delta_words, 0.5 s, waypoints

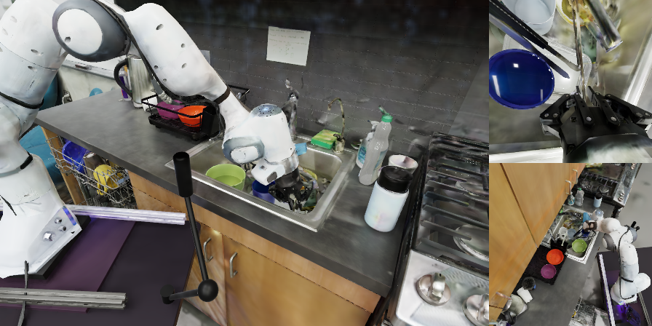R 165 559 625, 33 94 7, 92 -30 -25, 25. Camera 644, 1 54 84, 100 -1 0

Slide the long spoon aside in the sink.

R away 2 tipaway 0 close 25
